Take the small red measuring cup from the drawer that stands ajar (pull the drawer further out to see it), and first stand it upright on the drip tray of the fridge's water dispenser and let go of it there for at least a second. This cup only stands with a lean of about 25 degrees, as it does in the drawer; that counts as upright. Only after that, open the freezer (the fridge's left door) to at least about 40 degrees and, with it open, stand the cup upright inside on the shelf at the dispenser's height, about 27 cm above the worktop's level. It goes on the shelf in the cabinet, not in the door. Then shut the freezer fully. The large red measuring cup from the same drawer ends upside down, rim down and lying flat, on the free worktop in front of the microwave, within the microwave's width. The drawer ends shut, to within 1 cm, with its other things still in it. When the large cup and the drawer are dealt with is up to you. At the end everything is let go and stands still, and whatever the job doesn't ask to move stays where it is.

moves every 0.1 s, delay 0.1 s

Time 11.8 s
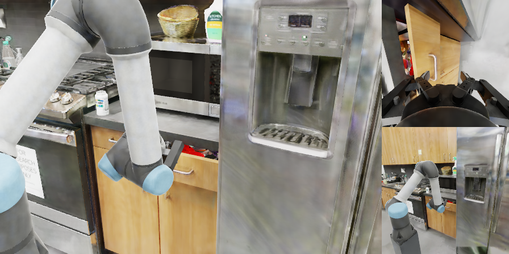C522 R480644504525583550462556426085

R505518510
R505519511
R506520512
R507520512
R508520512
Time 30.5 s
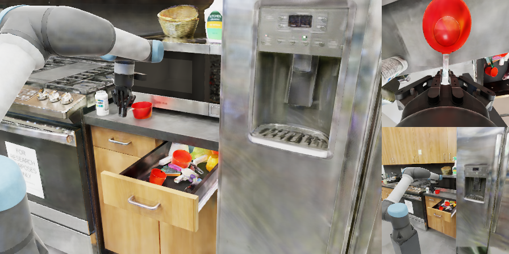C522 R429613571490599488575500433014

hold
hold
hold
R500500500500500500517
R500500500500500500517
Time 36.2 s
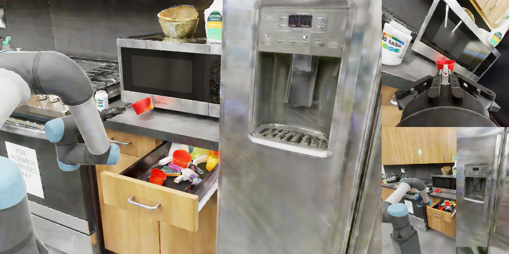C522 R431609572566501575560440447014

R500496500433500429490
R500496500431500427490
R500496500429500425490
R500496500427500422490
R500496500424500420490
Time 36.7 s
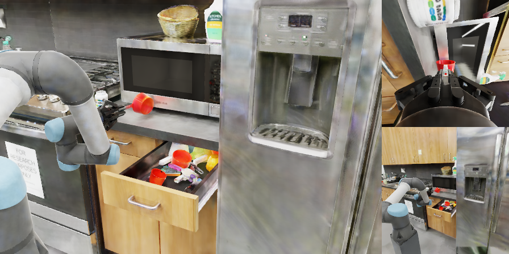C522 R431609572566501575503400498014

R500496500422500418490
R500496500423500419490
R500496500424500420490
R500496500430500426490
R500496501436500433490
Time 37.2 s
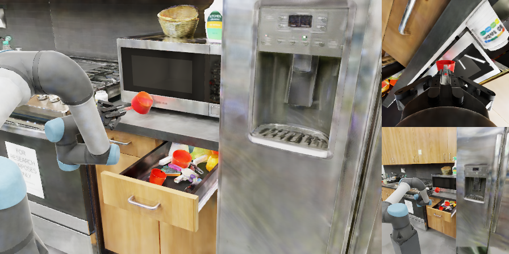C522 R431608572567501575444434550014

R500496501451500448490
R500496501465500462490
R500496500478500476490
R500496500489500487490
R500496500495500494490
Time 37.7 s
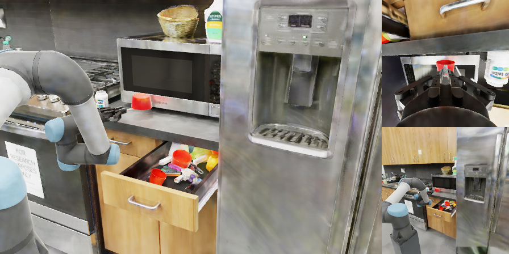C522 R431608572567500575426495567014

R500496500498500497490
R500496500
R500496500
R500497500
R500498500
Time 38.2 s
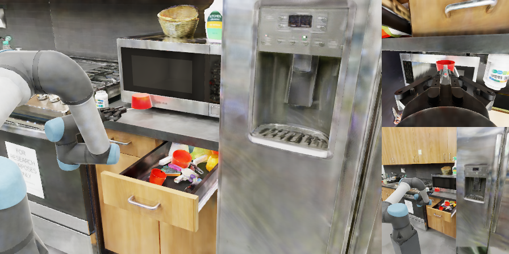C522 R431607572567500575425501567014

hold
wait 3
R500512501
R500533501
R500544500
R500541500
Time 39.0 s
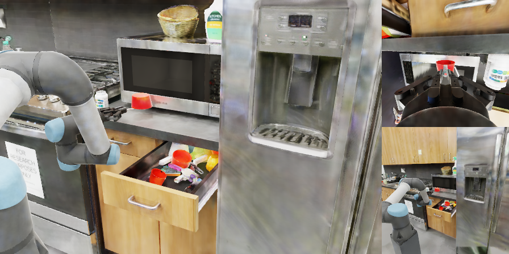C522 R431609572567500575425500567014

R500531499
R500520499
R500513499
R500509499
R500507500
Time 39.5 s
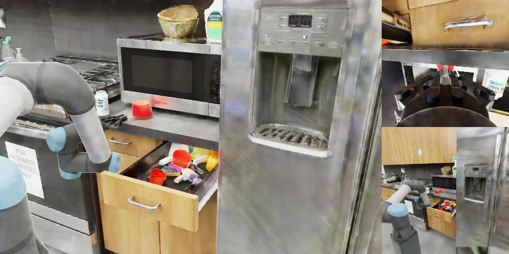C522 R431616572567500575425500567014

R500506500
R500504500
hold
hold
hold
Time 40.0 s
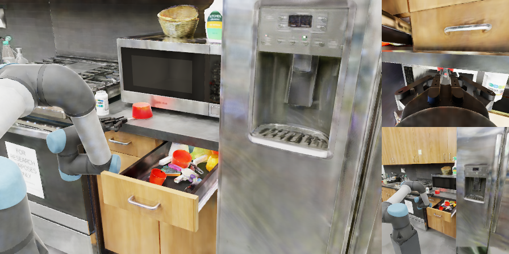C522 R431618572567500575425500567014

R500500500
hold
R500501500
R500502500
R500503500
R500504500
R500504500
R500504500
R500504500
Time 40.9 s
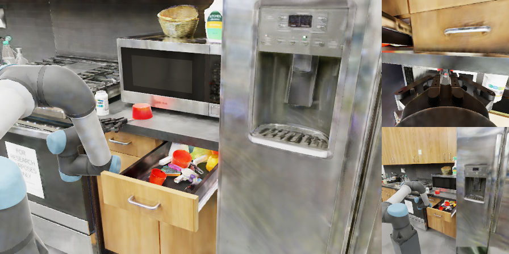C522 R431619572567500575425500567014

R500504500
R500500500
hold
R500499499
hold
R500499499500500500520
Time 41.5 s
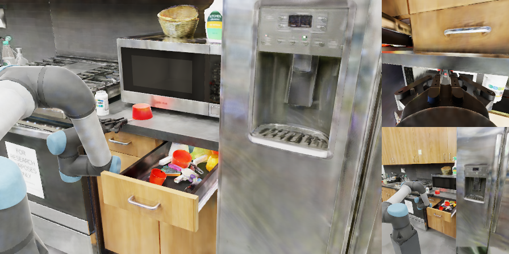C522 R431620572567500575425500567014

R500499499500500500520
R500499500500500500520
R500499500500500500520
R494490494500500500515
R489482488
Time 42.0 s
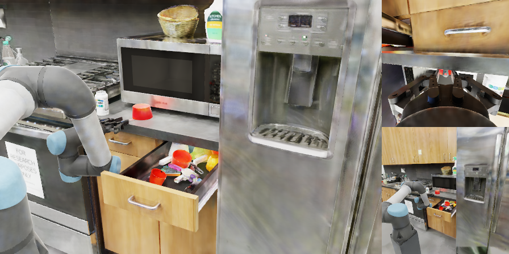C522 R431620572567500575425500567034

R484469484495500504505
R481458481491500509505
R482453482486500514511
R484451484483500517511
R486452485481500519513
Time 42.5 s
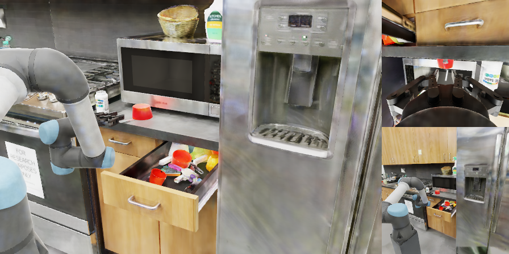C522 R427611568566509574425501566038

R488453485479500520512
R488454486479500521513
R488454486478500521512
R488455486478501521513
R489455485478501521512
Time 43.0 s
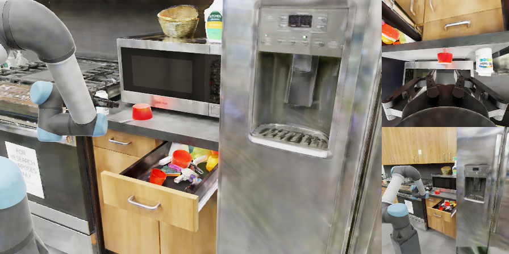C522 R423598564561538569425501566053

R489455485478501521513
R489454485478501521512
R489454485478501522513
R489453485479501522512
R489452485479501522513
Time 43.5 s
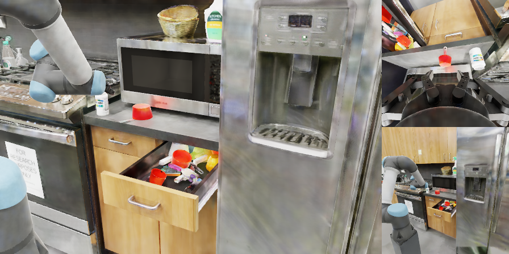C522 R420585561551566556425501566067

R489451485479501521512
R492461489484500516507
R495472492489500511506
R498482495494500506500
R499489497498500503500
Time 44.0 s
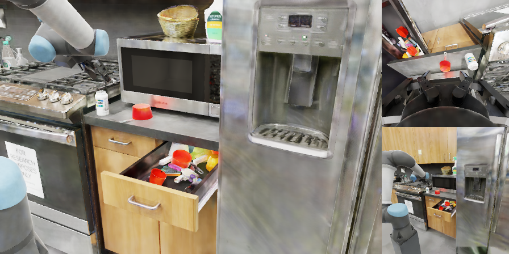C522 R417574557537583541425501566080

R500492499
R501494500
R501495500
R501497501
hold
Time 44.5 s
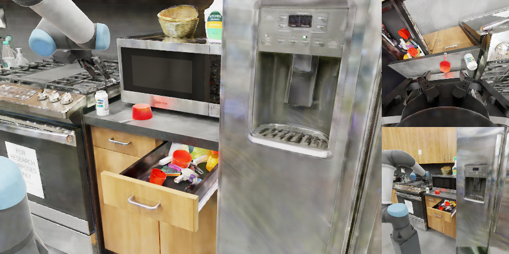C522 R417572556535585540425500566080

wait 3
R502504500498500500500
R509512498494498500500
R520526495488495500500
R533542491480492501500
R546558485473488503500
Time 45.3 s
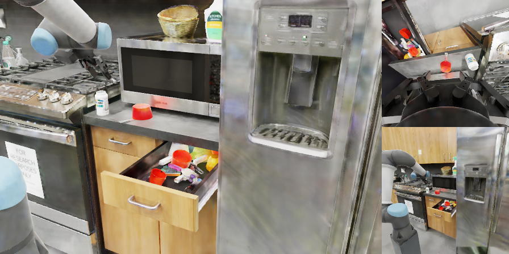C522 R419573556535586537424503565080

R557572478466484506500
R566582469461481510500
R571588459458478515500
R573591449457476521500
R572590440457475526500
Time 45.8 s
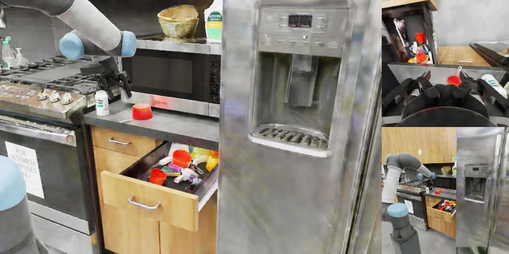C522 R437594550526596511414518548080

R568585432460475532500
R562579426463476536500
R555570424468478540500
R548560425473481542500
R540550428478484542500
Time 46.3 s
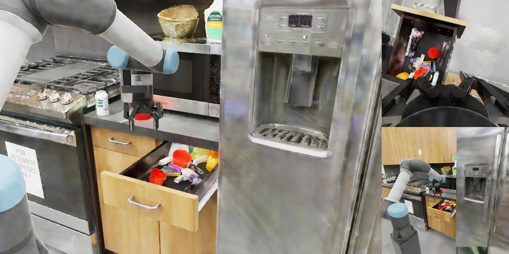C522 R458618532499596473402504518080

R533540435482487540500
R525531443487490536500
R519523454491493531500
R512517466494495523500
R507511478496497515500
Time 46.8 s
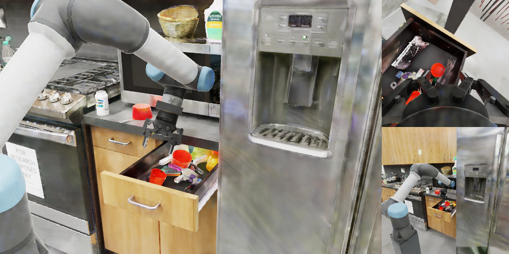C522 R469629514469583453405469508080

R503508487498498509500
R501506492498499505500
R499504496499500503500
R499504497
R499503498
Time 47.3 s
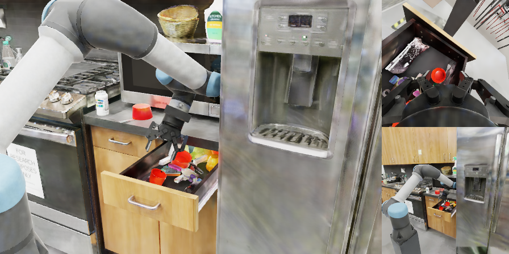C522 R470631510462578451408460507080

R499503498
R499502499
hold
hold
hold
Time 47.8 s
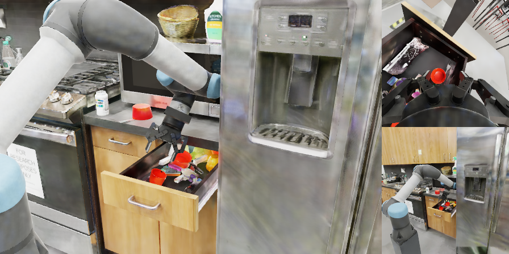C522 R470632509461578450409459507080

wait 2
R499519501
R497555500499501499500
R496573499499502498500
R495565498
R496547498
R496528498
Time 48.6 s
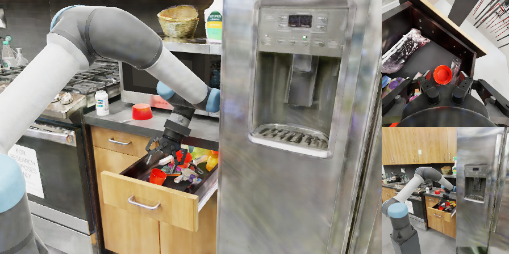C522 R470645509462578450409460508080

R497515498
R498508499
R498504499
R498502499
hold
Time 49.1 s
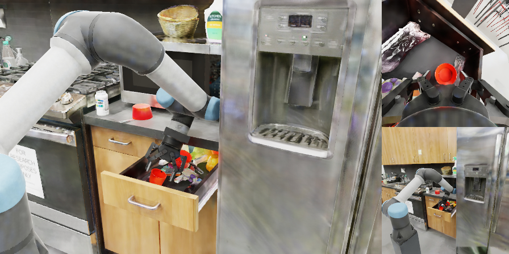C522 R469650509462578450408461509080

hold
hold
hold
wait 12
R501499501500500500460
R501499500500500500460
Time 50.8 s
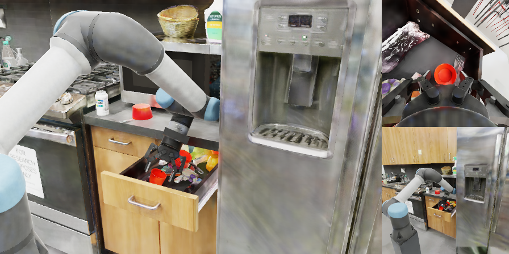C522 R469650509462578450408461509080

R501499500500500500460
hold
R500500500500500500460
R500500500500500500460
R500500500500500500460
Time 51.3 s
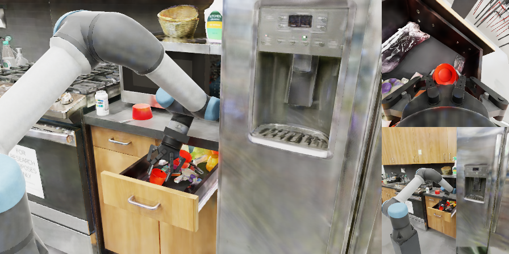C522 R469650509462578450408461509052

R500500500500500500460
R500490500
R500480500
R499461498
R498445496
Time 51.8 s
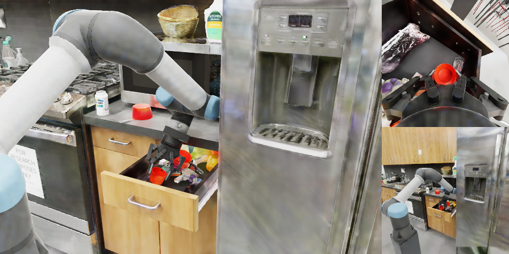C522 R469648509462578450408461509052

R492434485
R486428475
R479427463
R475428454
R471429449
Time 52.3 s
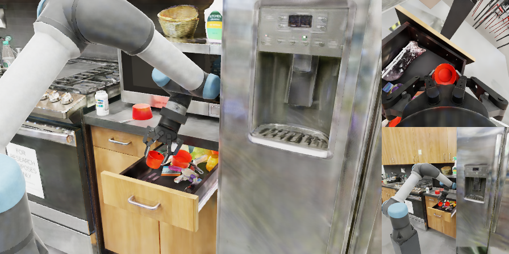C522 R467629504462578450408461509052

R477447459
R476447457
R475446456
R473441451
R478453461
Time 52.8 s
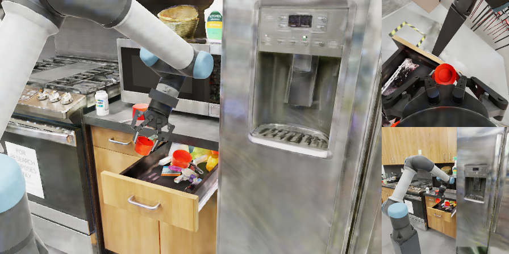C522 R460610491462578450408461509052

R484468472
R490482483
R494492491
R497497495
R498500497
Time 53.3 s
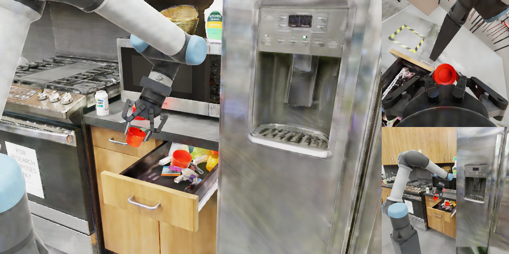C522 R456600483462578451408461509052

R499501498
hold
hold
hold
hold
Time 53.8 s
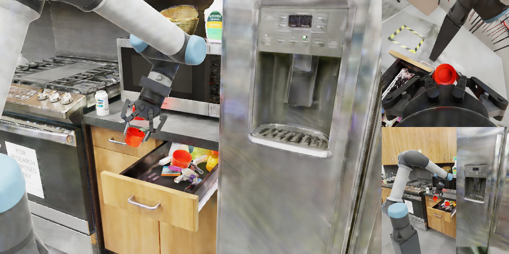C522 R455600482462578450408461509052

hold
R501500500
R504500500500503498490
R508501498500507495490
R513501497500512491490
R519500495500518487490
R524499493500523484490
R529498491500529481490
R534498489500534478490
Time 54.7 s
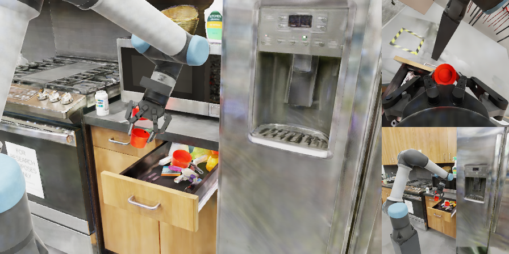C522 R460601481463582455407470522052

R538497487500539476490
R541495485501543475490
R544494482501547474490
R546492480502550473490
R547491478502552474490
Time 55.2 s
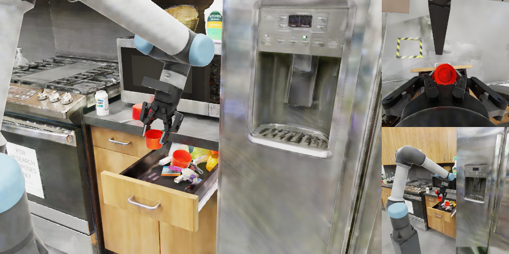C522 R472600477470590470419492558052

R547489476503554474490
R547488474504556475490
R546487472505557476490
R545485470506557477490
R543484469507556479490
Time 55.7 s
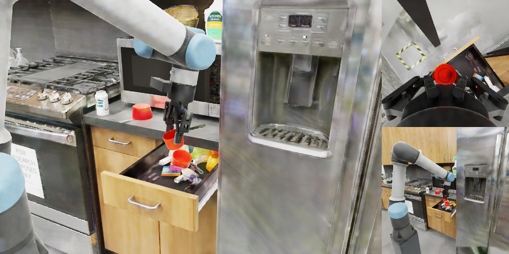C522 R487597470483598487462506592052

R540483468508554480490
R537483469509552482490
R533483469509549483490
R530484471510545485490
R526485473509541487490
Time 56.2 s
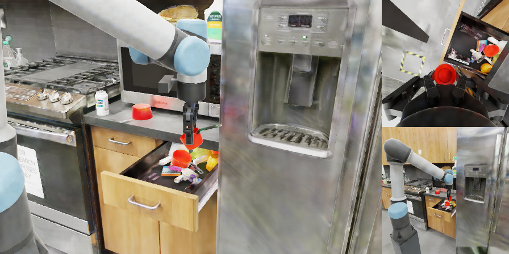C522 R499592461500600500518500598052

R522486476509536488490
R518487479508531490490
R513489483507525492490
R509492488505518495490
R506495493504511497490
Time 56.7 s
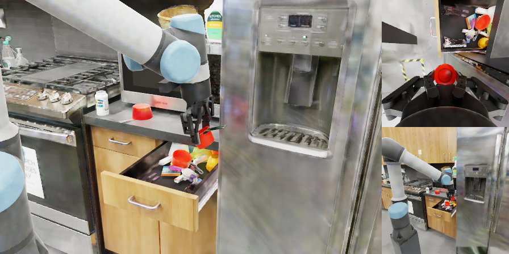C522 R506588453513599507551487585052

R503497496502506498490
R501498498501503499490
hold
hold
hold
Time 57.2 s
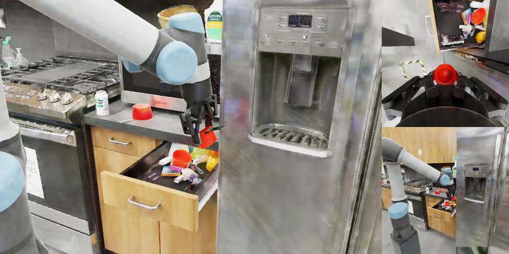C522 R507587452516598508557485581052

R503499500501502499490
R511499500504507499490
R522498500508514498490
R536497498513522497490
R549496496518531495490
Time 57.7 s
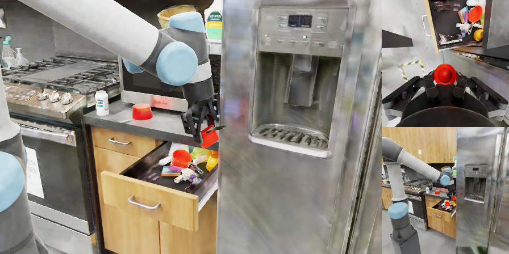C522 R509587452517598510561481577052

R562493493522538495490
R571490488526543494490
R577487483529546494490
R580484477531547494490
R579482473532546495490
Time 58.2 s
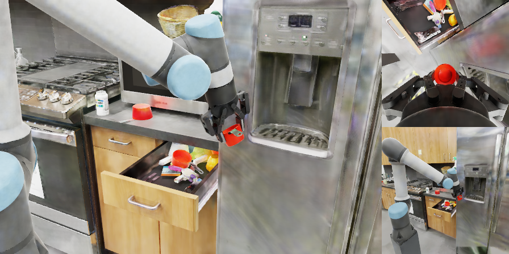C522 R527584450529593523584464541052

R575481469532544495490
R568481468531540496490
R559482469528534497490
R548485472524527497490
R535489479518520498490
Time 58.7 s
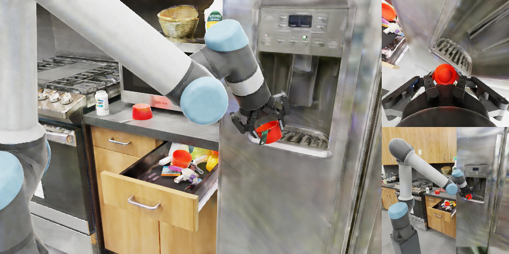C522 R548579442546582535589456488052

R523493486511512499490
R514496492506507499490
R508498496503503500490
R505500498
R503500500
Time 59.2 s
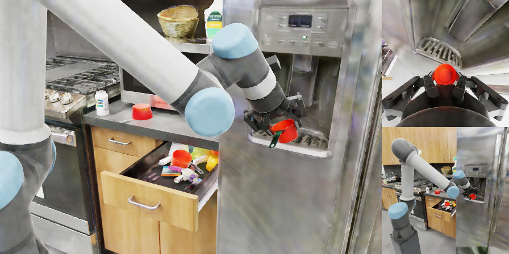C522 R555576437552577538585457471052

R502501500
R502501501
hold
hold
hold
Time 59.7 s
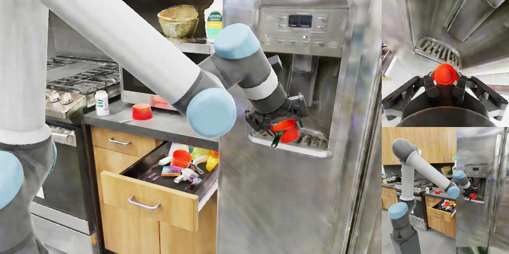C522 R556577437552576539585457470052

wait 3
R512503518
R534511554
R544516573
R539515566
R527511548
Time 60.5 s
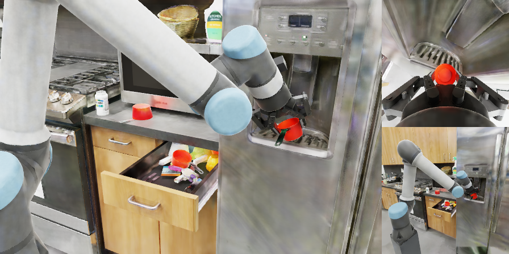C522 R562579447551577539586458471052

R515507529
R508503514
R504501507
R502500503
hold
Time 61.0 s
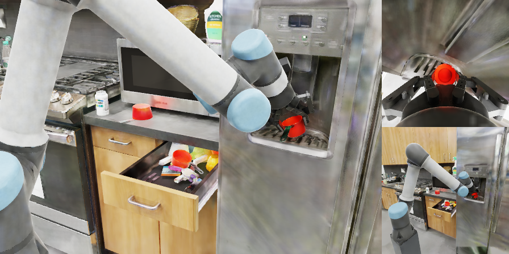C522 R566581456551577539586458471052

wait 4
R499501499
R499502499
R498503499
R498503499
R498503499
R499503499
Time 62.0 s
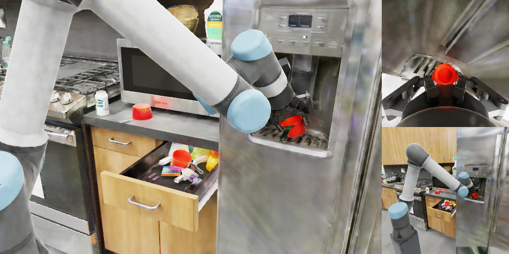C522 R566581457551577539585457470052

R499504499
R500505499
R500505499
R500506499
R500506499
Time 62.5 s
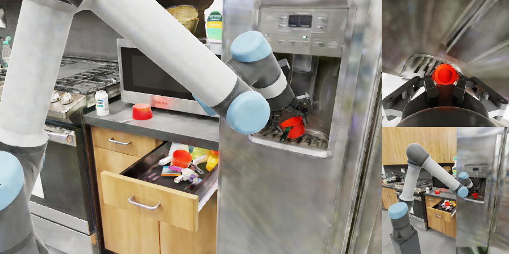C522 R566582457552576539585457470052

R500506499
R500506500
R500506500
R499506500
R499506500
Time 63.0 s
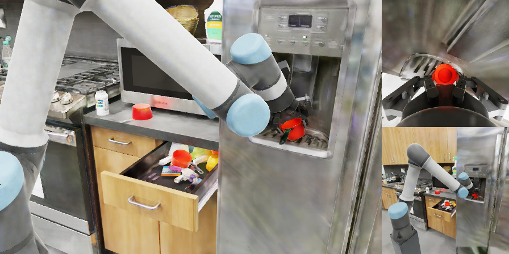C522 R566583456552576539585457470052

R499506500
R499506500
R500500500
hold
R500499500
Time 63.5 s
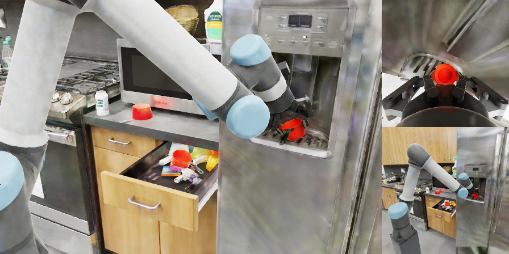C522 R567583456552576539585457470052

R499498500
hold
hold
R500498500500500499517
R500498500500500499517
